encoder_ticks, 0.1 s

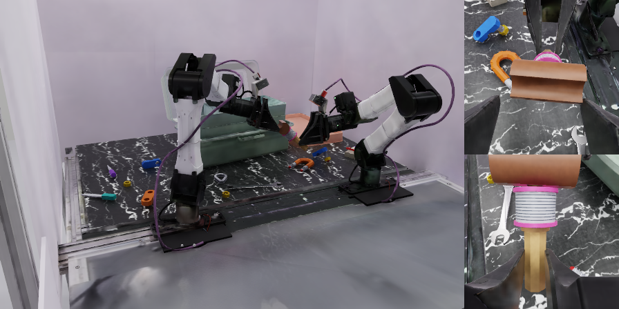R joints -3 49 13 3 -76 -23, 181 -152 125, 25 96 -15, 95 -28 -15, 20. L joints -39 97 62 3 63 19, 222 -65 177, -27 -93 -24, -96 23 17, 81. Camera -919 553 583, 86 -35 -37, -38 -93 0
2017,2602,2201,2079,1189,1785,20,1603,3146,2756,2081,2769,2263,81

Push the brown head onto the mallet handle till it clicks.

2017,2602,2203,2067,1197,1779,0,1681,3007,2639,2080,2713,2218,81
